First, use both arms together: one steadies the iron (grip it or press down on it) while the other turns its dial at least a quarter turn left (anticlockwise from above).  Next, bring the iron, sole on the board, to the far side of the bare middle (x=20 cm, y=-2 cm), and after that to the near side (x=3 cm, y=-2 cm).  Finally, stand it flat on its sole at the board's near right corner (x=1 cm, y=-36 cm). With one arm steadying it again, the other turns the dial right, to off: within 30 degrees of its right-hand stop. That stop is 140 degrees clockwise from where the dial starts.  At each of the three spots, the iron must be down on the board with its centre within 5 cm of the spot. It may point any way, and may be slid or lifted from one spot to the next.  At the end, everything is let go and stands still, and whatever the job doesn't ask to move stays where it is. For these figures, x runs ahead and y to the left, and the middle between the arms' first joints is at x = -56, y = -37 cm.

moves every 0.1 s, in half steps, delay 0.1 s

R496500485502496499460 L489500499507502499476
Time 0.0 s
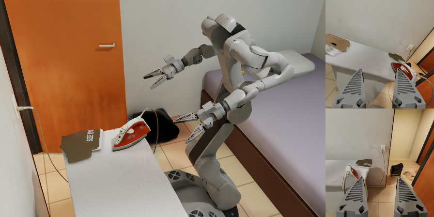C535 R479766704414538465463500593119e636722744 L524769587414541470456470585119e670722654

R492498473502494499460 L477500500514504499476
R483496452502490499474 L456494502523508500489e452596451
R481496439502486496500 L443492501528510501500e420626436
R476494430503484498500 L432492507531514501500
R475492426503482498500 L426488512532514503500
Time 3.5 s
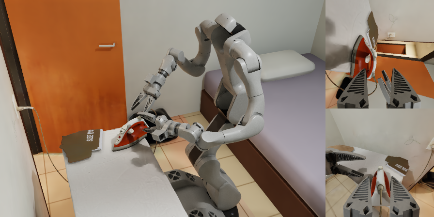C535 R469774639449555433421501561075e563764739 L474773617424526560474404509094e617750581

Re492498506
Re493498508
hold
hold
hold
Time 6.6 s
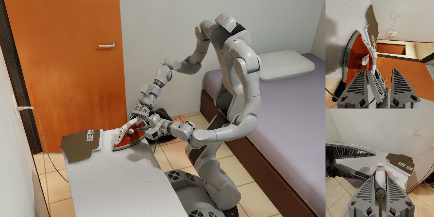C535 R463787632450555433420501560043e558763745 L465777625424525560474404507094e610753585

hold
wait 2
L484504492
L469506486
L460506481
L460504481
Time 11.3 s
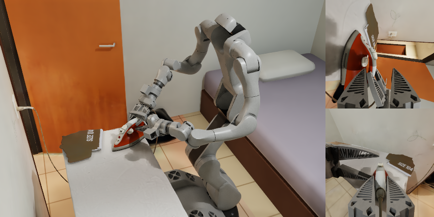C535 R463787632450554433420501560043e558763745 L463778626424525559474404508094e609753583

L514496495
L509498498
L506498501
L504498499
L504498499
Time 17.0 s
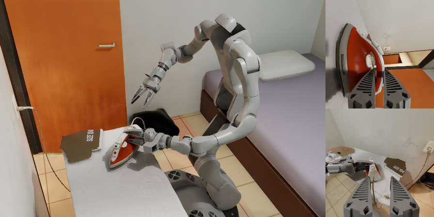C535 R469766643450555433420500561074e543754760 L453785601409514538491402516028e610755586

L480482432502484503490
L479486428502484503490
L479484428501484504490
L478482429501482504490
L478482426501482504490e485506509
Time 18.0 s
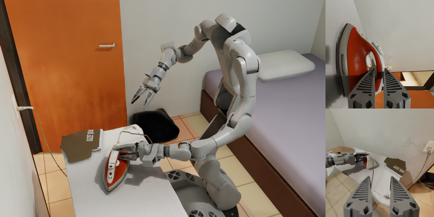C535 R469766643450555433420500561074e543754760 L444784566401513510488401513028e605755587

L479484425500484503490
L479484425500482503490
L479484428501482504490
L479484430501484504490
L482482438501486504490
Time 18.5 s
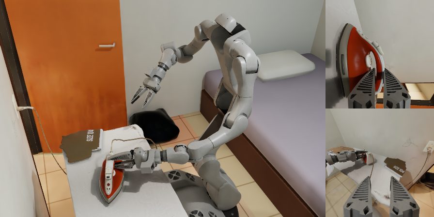C535 R469766643450555433420500561074e543754760 L439785549401514496486402511028e600755587

L486484450500490503490
L488490459500492503490
L489492463500492503490
L492486473499494506490
L495490484499496506490
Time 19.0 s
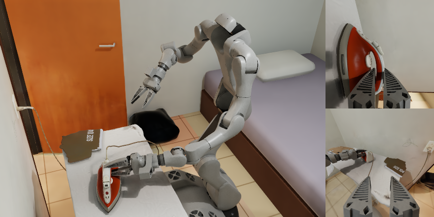C535 R469766643450555433420500561074e543754760 L437786538402514488485402509028e596754585

L494498489
L494500489
L494494492500498503490
L495494494e494502505
L498498497
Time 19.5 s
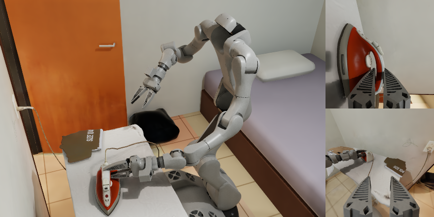C535 R469766643450555433420500561074e543754760 L436788536402513486486401509028e594753585

L497502500
L498504501
hold
hold
hold
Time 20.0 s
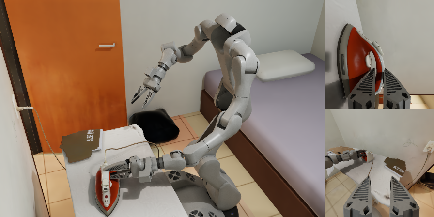C535 R469766643450555433420500561074e543754760 L436788535402511486487401509028e594753585

hold
L516500508
L534500514
L556502523
L568502528
L555502525
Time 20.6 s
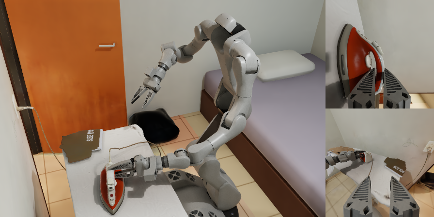C535 R469766643450555433420500561074e543754760 L443788538402512485487401510028e600756588

L556502527
L565500528
L555502525
L556502527
L565500528
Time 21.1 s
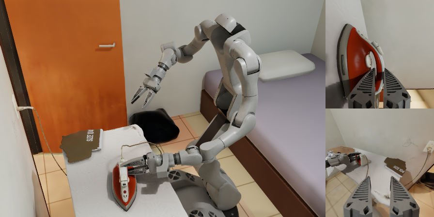C535 R469766643450555433420500561074e543754760 L457788543402511486487401510028e614758595

L557502524
L555502525
L562500528
L557500524
L544500521
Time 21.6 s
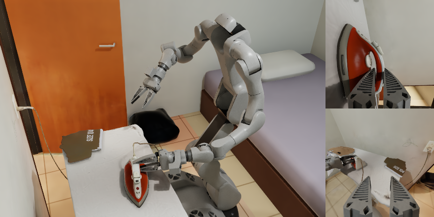C535 R469766643450555433420500561074e543754760 L471788548402511486487401510028e627758601

L524500514e518500519
L509500508e505502514
L500484513500504500490
L496470521500506500490
L491462547501514502490
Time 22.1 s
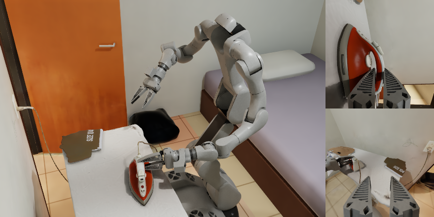C535 R469766643450555433420500561074e543754760 L475788551402513487486401510028e631758604

L485458565501518504490
L488468550500514503490
L488478553500516503490
L483482563500520503490
L481482576501522504490
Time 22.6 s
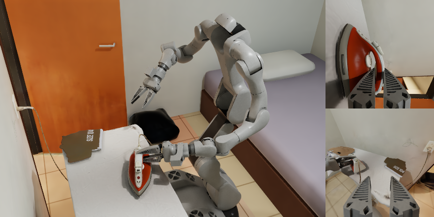C535 R469766643450555433420500561074e543754760 L473785563401514499486402512028e632757602

L481480573501522504490
L481482573501522504490
L481482573501522504490
L481480573501522504490
L481480573502522503490
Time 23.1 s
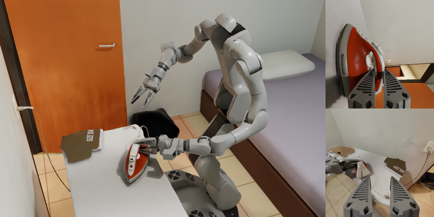C535 R469766643450555433420500561074e543754760 L468785582402514517489402514028e628756597

L482480572502522503490
L482482572501520504490
L481482573501522504490
L481482573501522504490
L481482570501522504490e462502487
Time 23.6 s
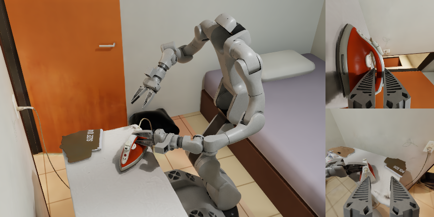C535 R469766643450555433420500561074e543754760 L465785599407514533491402515028e623756593

L481480570501522504490
L481480573502522503490
L481478573502520503490
L483480566501520504490
L485482555501518504490
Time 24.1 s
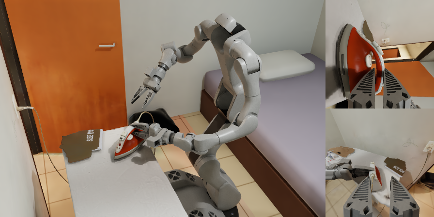C535 R469766643450555433420500561074e543754760 L460784619415513551494401516028e612756590

L486488544502514503490
L488490537502512503490
L492490532502510503490
L494486518502506503490
L494492512
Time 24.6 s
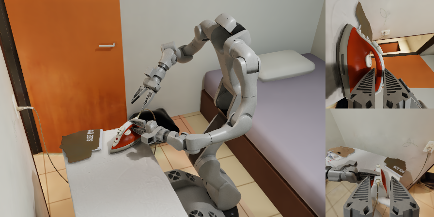C535 R469766643450555433420500561074e543754760 L458786629421513560496401517028e605755587

L497498512502504503490
L497498512e491492485
L495492504e493492485
L496494498
L498496497
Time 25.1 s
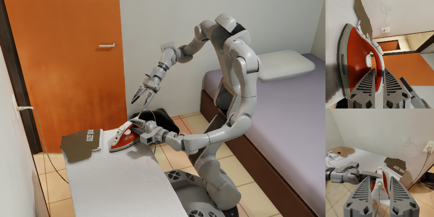C535 R469766643450555433420500561074e543754760 L458788632422513562497401516028e603754586

L499500498
L499502498
hold
hold
hold
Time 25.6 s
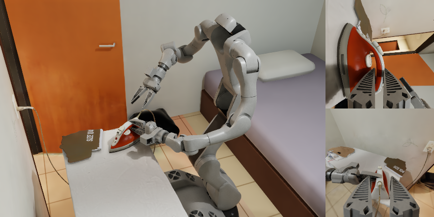C535 R469766643450555433420500561074e543754760 L458788632422511562498401515028e602754585

hold
L499498498500500500518
L499494498500500500518
Re487482525 L513494487500500500517
Re483478531 L527496479
R488508494 L544498471
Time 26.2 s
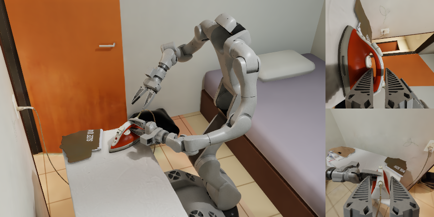C535 R470766643450555433420501560074e542753762 L458787630422511561498401516043e603754585

R488520481 L555500467
R478536469 L533488477503500490519
R473546462 L507476492505498481519
R480530475 L498478507505500486510
R480528478 L496478508506500488522e497492490
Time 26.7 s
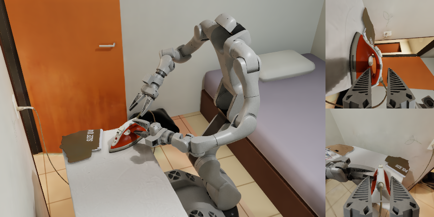C535 R466775637450556434420500560074e541753760 L464785623422516560490401513061e609752583

R480534475 L491472502506498485521e496488482
R479534476 L489476493502498483512
R484514489 L495486496501500492500
R485512491 L497488500501500494514
R486516488 L498488501502500493514
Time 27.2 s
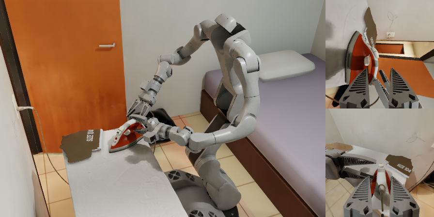C535 R463782632450555433420501560074e540755757 L462780622423522560479403509084e608751581

R486518488 L496486501502498493508
R488512491 L496490501501498494500
R489508493 L498492504
R491506495498500501480 L501494504
R489506496498500501480 L502496503
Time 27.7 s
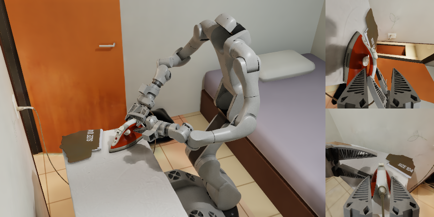C535 R461786630450555433420501560069e540755756 L461777622423525559475404508094e608751580

R490508497498500501491 L502498503
R489506496 L501498504
R493502498501500502460 L501498504
R494498499501500502460 L502498503
R498500501500500500460
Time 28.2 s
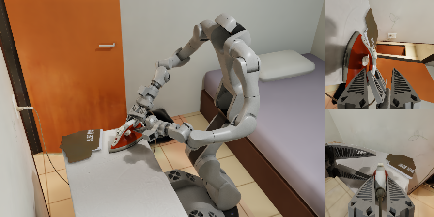C535 R459787628450555433420501560043e539755755 L461777622423525559475404508094e608751580

R500500503498500501460
R500500503498500501460
hold
R498502501
hold
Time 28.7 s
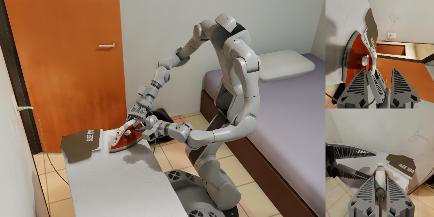C535 R459787628450555433420501560043e539755755 L461777622423525559475404508094e608751580

hold
hold
hold
L488506504502502499500
L475510507
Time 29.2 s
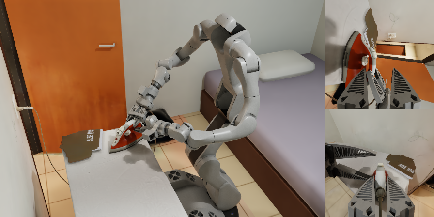C535 R459787628450554433420501560043e539755756 L461777622423525559475404508094e608751580

L469508506
L471506505
L478508507
L480510510
L488514507
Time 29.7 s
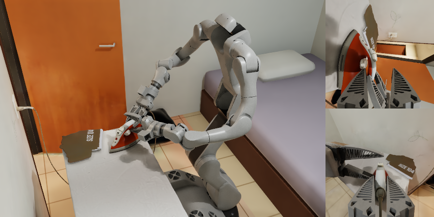C535 R459787628450554433420501560043e539755756 L456779624424525560474404508094e602751580

L494516502
L497512492
L497508487
L495508481
L490508477
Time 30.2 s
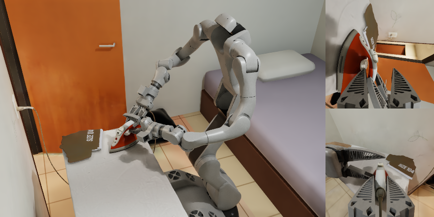C535 R459787628450554433420501560043e539755756 L454780624424524560475403507095e600750580

L484508477
L483506478
L478506482
L474506482
L485498487
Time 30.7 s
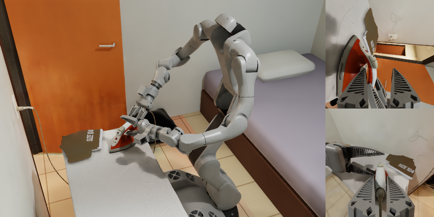C535 R459787628450554433420501560043e539755756 L451781619424524560475403507094e596749578

L495490491
L521490507
L539490521
L531502534
L512510539
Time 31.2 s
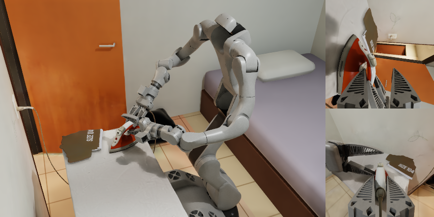C535 R459787628450554433420501560043e539755756 L454779621424525560475404508095e598749578

L500516523
L499518511
L498512494
L499510486
L497508480
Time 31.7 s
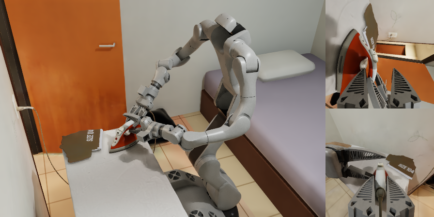C535 R459787628450554433420501560043e539755756 L454780625424524560475403507095e600751581

L492508476
L486508475
L482508476
L477508480
L474508482
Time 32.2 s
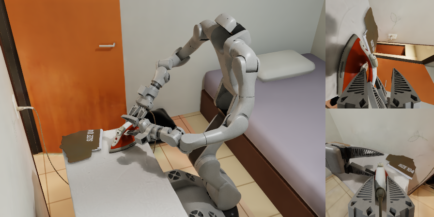C535 R459787628450554433420501560043e539755756 L452780620424524560475403506095e597749578

L485500487
L495490491
L521490507
L539490521
L531502534
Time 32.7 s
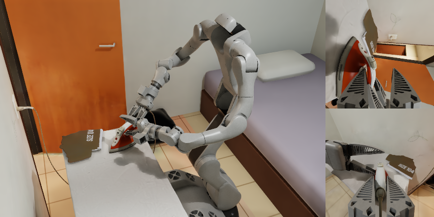C535 R459787628450554433420501560043e539755756 L452779619424525560475404508095e596748578

L512510539
L502518522
L500522510
L499516493
L499510486
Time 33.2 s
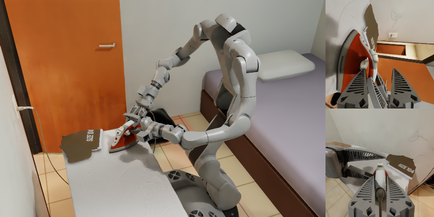C535 R459787628450554433420501560043e539755756 L454781624424524560475403507095e600751581

L495508481
L492508476
L487508477
L483508478
L478508482
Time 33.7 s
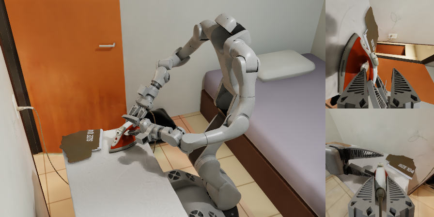C535 R459787628450554433420501560043e539755756 L453781621424524560475403507095e598749579

L474508482
L482498486
L493488491
L519486508
L539488521
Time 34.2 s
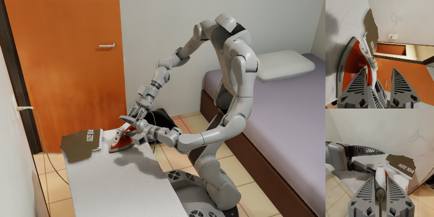C535 R459787628450554433420501560043e539755756 L450780619424525560474404508095e594748578

L531502534
L512510539
L502518522
L502522509
L499516493
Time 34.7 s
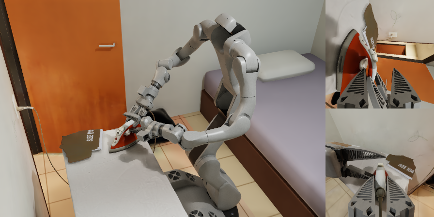C535 R459787628450554433420501560043e539755756 L454780624424525560475404508095e600751580

L500510487
L496510482
L493510478
L486508475
L483508478
